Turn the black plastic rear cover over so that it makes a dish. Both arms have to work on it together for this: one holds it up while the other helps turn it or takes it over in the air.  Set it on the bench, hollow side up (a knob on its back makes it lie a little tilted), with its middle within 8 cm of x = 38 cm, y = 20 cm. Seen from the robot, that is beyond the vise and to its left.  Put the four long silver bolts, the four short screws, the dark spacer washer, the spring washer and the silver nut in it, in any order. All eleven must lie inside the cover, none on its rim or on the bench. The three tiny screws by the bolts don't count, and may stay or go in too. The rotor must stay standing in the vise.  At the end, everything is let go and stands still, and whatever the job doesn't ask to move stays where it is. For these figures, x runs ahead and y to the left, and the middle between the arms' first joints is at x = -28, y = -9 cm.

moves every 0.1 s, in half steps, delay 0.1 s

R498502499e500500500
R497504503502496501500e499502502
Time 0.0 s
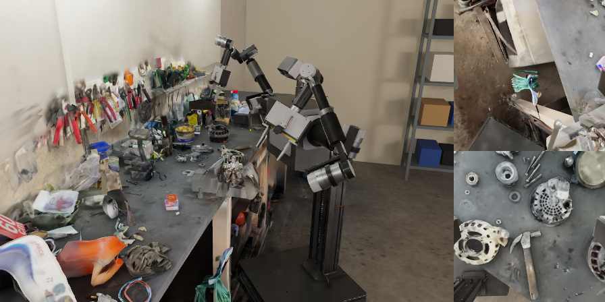C520 R481618783469595489467500594082e522574873 L536619576446582481426465557082e588615524

R492508505503490499500e497506503
R487514506505486498500e494508504
R482522508505482498500e492512505
R479528510507478498500e491516507
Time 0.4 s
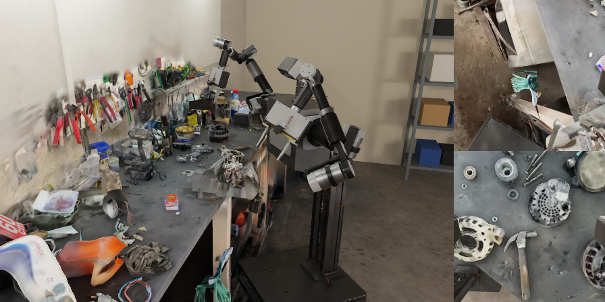C520 R479620784471595489458498591082e521575874 L536619576446582481426464557082e588615524

R476532513508476496500e489518507
R474536514508472496500e488520509
R473542516508470496500e490524511
R474548518508468495500e490524511
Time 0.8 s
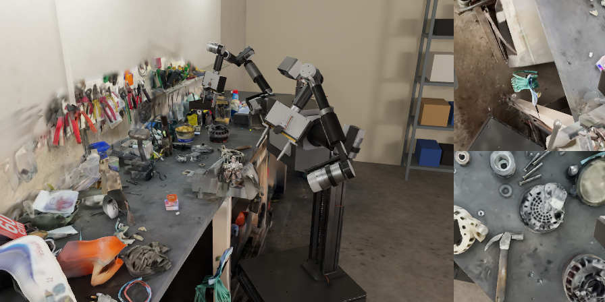C520 R474628786476596489441494580082e518579875 L536619576446582481426464557082e588615524

R474552520508466495500e490526511
R475556521508464495500e491528512
R477558523506462494500e491530512
R478562526506462494500e493530512
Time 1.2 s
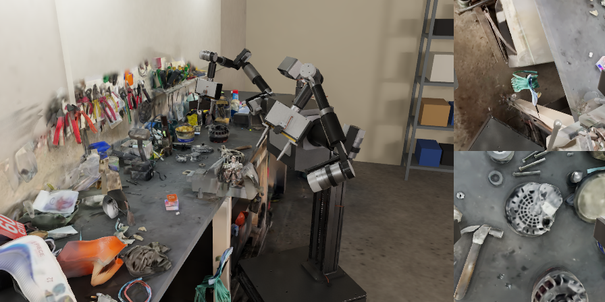C520 R468639790483598489421493560082e516584878 L536619576446582481426464557082e588615524

R480564525506462496500e493530512
R484564526506460496500e496528511
R488566528506462494500e496528511
R492566529506464494500e495528509
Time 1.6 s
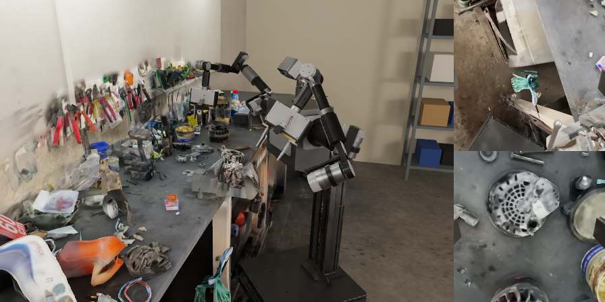C520 R464653795489599488406494534082e515591880 L536619576446582481426465557082e588615524

R494564528506464496500e498526510
R497562526504464495500e500524511
R499558527504466495500e501524509
R501554526504470495500e501522509
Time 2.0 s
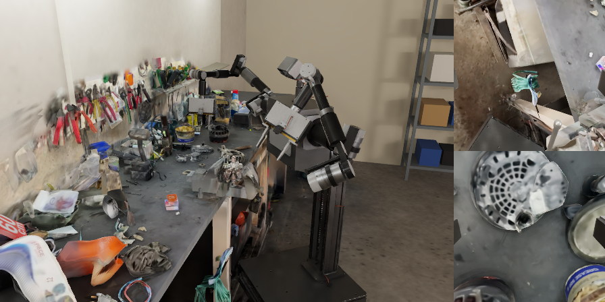C520 R462666801496599490400496506082e514596882 L536619576446582481426465557082e588615524

R504548523502472494500e502518507
R503544520501476496500e504516508
R504536518501480498500e502514505
R505528515501484498500e502512505
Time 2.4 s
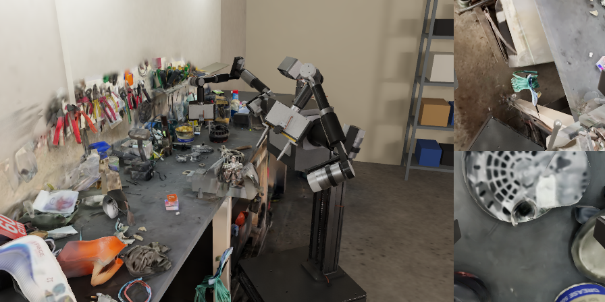C520 R463676805501600491401499486082e515600884 L536619576446582481426465557082e588615524

R503520510501488498500e499508502
R502510505503494499500e498502499
R501502503e498500499
hold
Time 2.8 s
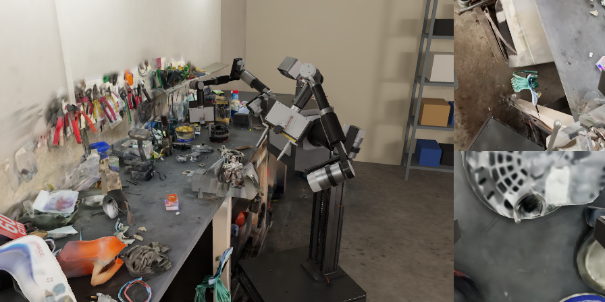C520 R463680807503600491402501479082e515602885 L536619576446582481426465557082e588615524

hold
hold
hold
R500508500500500500460
R498516499500498500460
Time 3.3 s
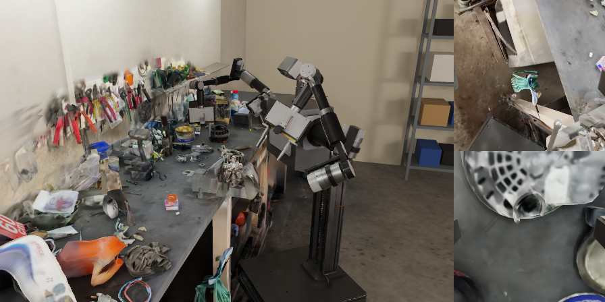C520 R463680807502600492402501479070e515602884 L536619576446582481426465557082e588615524

R499518497500498500483
R501518498
R501516498
R501514498
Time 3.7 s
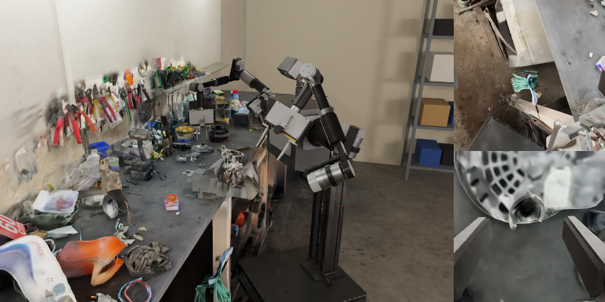C520 R463684807502600491402500478043e514602884 L536619576446582481426465557082e588615524

R501512498
R500510500
R500510500
R500510500
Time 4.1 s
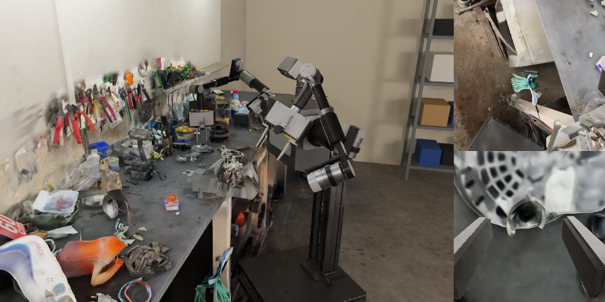C520 R463686806502600491402500478043e513602884 L536619576446582481426465557082e588615524

R500508500
R501508498
R501508498
R500506500
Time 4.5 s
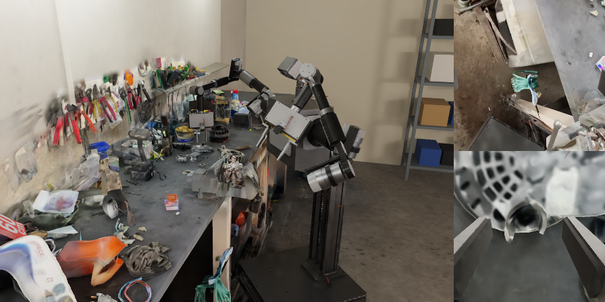C520 R463688806502600491402500478043e513602884 L536619576446582481426465557082e588615524

R500506500
R500506500
R500504500
R500504500
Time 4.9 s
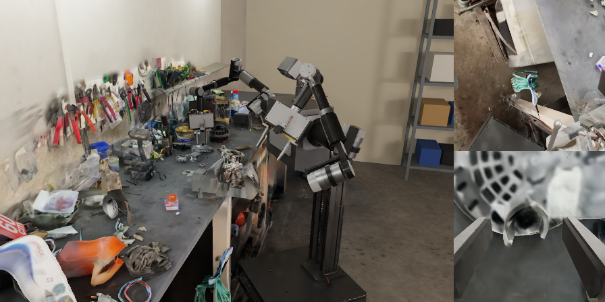C520 R463689806502600491402500478043e513602884 L536619576446582481426465557082e588615524

R500504500
R500504500
R500504500
R500506500
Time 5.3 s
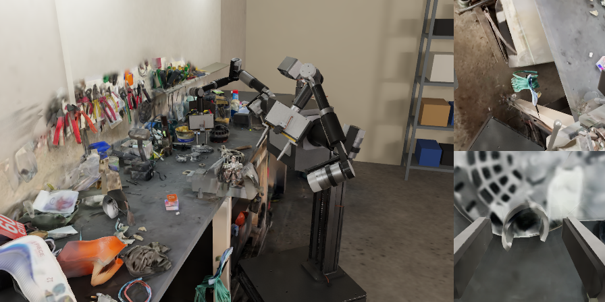C520 R463690806502600491402500478043e513602884 L536619576446582481426465557082e588615524

R500506500e501488498
R500504500e501488498
R500502500
hold
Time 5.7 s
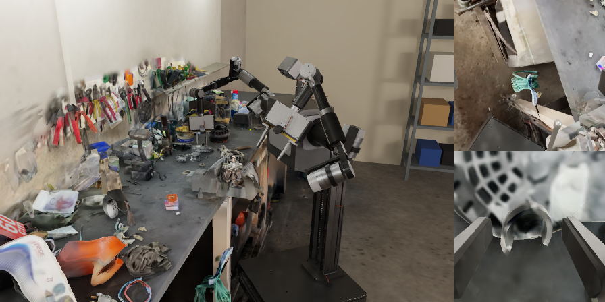C520 R463692806502600492402501478043e512601883 L536619576446582481426465557082e588615524

hold
hold
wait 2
R500502500500500500470
R500502500500500500470
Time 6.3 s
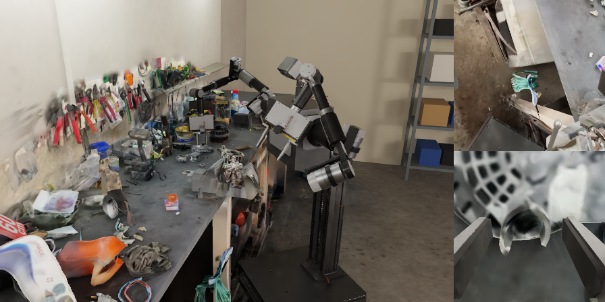C520 R463692806502600491402500478035e512601883 L536619576446582481426465557082e588615524

R500500500498500499485
R500500500500500500485
R500500500500500500485
hold
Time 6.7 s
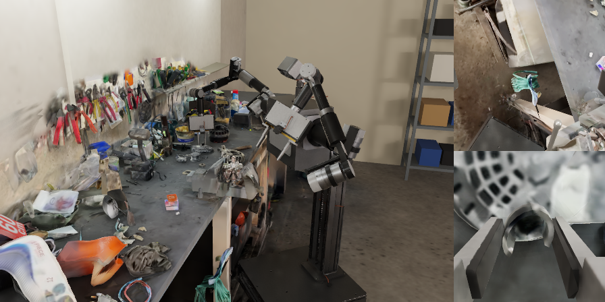C520 R463692806502600491402500478028e513601883 L536619576446582481426465557082e588615524

hold
R500476500
R501452498
R505428474492504499490
R515412452486508497490
R522416434484510496490
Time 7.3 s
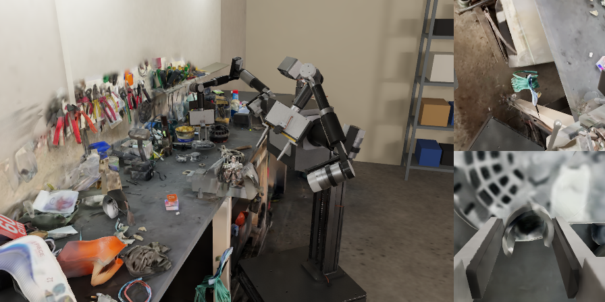C520 R465681803504599488402502480028e513599883 L536619576446582481426465557082e588615524

R526426422484510496490
R528434418484510496490
R531436415484510496490
R531438415486508497490
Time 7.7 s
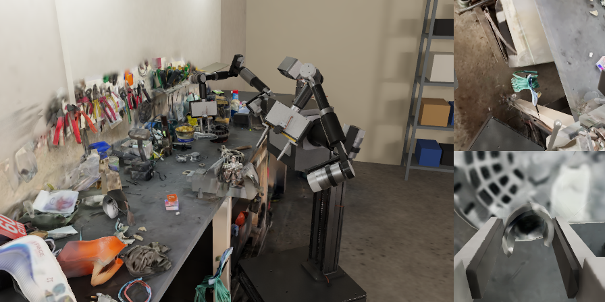C520 R471666786506597476401503489028e512594880 L536619576446582481426465557082e588615524

R531440415486508497490
R533440414484510496490
R533440414484510496490
R531440415484508496490
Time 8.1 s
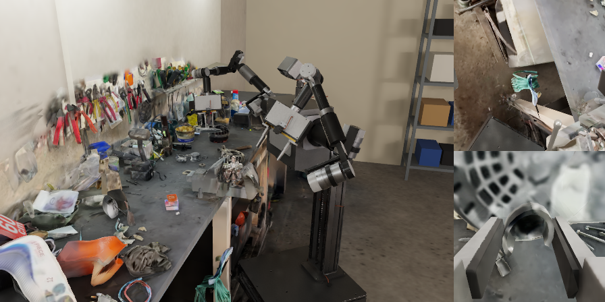C520 R477653768506593464400505496028e509587876 L536619576446582481426465557082e588615524

R531440415486508497490
R520464452492504499490e499468480
R506490489
hold
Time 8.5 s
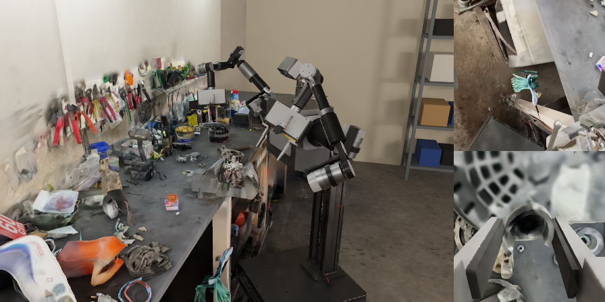C520 R482643754506590456400507500028e507580871 L536619576446582481426465557082e588615524

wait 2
R496500499500502500490e499498497
R489504496503504503490e494494494
R479506492505508504490e488490485
R468508488506512506490e482486479
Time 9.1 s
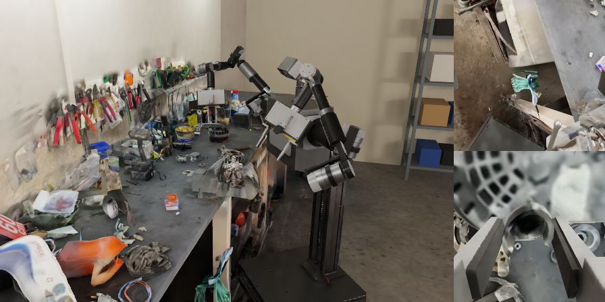C520 R481644754504590457400505502028e507579870 L536619576446582481426465557082e588615524

R457510482507514509490e478484473
R449510475507516511490e472482466
R441512470505520515490e468480461
R435510462505522517490e462480452
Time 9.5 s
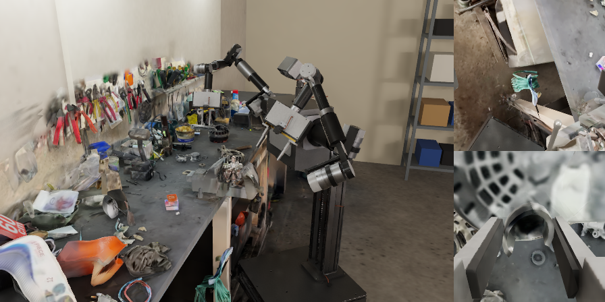C520 R471646750492592462401497515028e502576863 L536619576446582481426465557082e588615524

R432508452503522516490e456482446
R433506439500520517490e452484438
R433502427495520519490e450486433
R435500415491520520490e448492428
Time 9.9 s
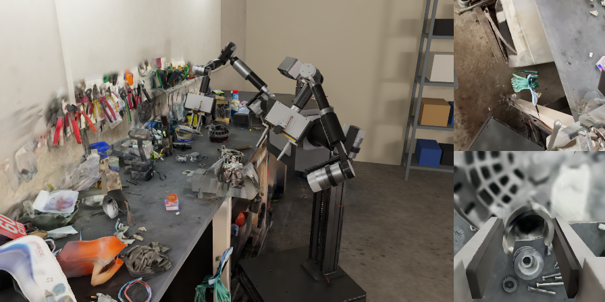C520 R456647739473590465406484532028e493572852 L536619576446582481426465557082e588615524

R442498402487518519490e445498423
R451496389483514517490e445504418
R462492377477512515490e446510414
R474490367472510511490e447516413
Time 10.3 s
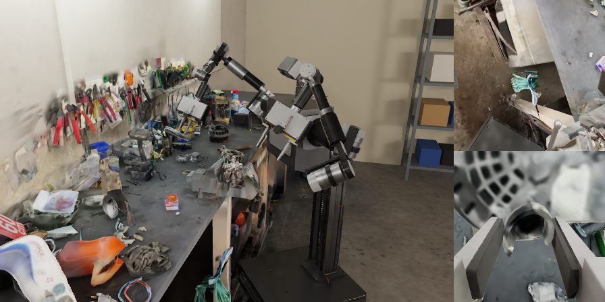C520 R443646718456581460415476547028e482572835 L536619576446582481426465557082e588615524

R488490357469506508490e448522409
R503488352466504505490e451530408
R517486349463502502490e454536409
R530484347461498496490e459540408
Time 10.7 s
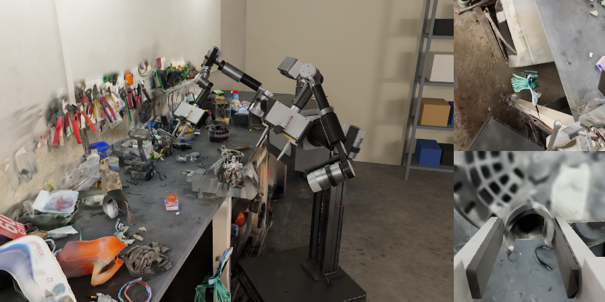C520 R440642688449566445419484557028e471577817 L536619576446582481426465557082e588615524

R543482352460496494490e464546412
R553478360459496489490e469548414
R564476366461494486490e475550416
R566474377463492484490e480552420
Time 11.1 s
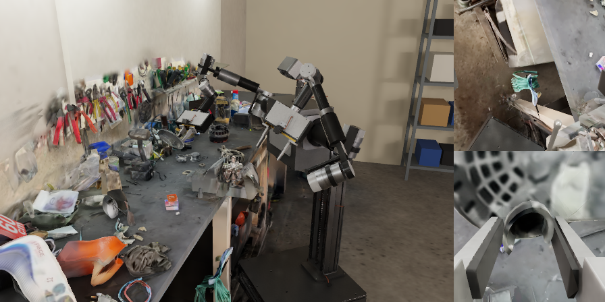C520 R449637657453549427418507557028e464586799 L536619576446582481426465557082e588615524

R569472387464492483490e484552426
R569472399466492481490e489550432
R568472412468490482490e492548440
R561472426473492482490e496544447
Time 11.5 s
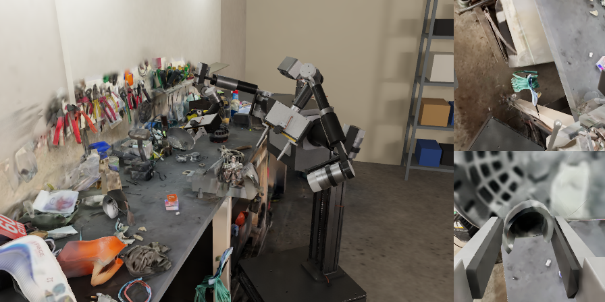C520 R462630634462532413418531547028e461597784 L536619576446582481426465557082e588615524

R554474439476492483490e498538452
R548476449479494486490e499532461
R537482462485496488490e501526468
R527486474490496492490e501520479
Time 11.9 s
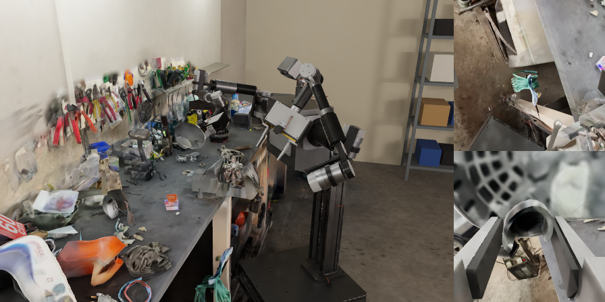C520 R473625622470521407420548537028e461604775 L536619576446582481426465557082e588615524

R514492486493498495490e500512489
R506498494e499504496
hold
hold
